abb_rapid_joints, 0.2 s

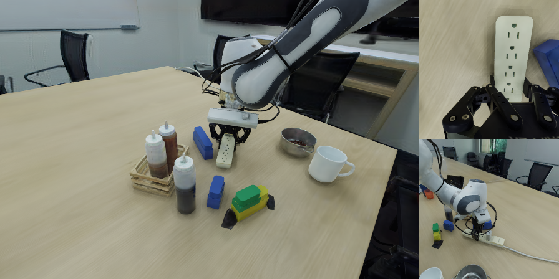R joints 7 49 -2 -93 2 142 67, 681 67 17, 0 1 -100, 90 44 1, 50. Camera 410 535 420, 49 -66 -57, -78 -62 4
MoveAbsJ [7.4,48.6,-2.0,-93.2,1.6,142.2,67.0], vmax, fine, tool0;
g_MoveTo 49.6;

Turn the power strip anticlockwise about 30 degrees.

MoveAbsJ [5.2,47.6,-0.1,-94.7,-1.2,142.4,55.3], vmax, fine, tool0;
g_MoveTo 10.0;
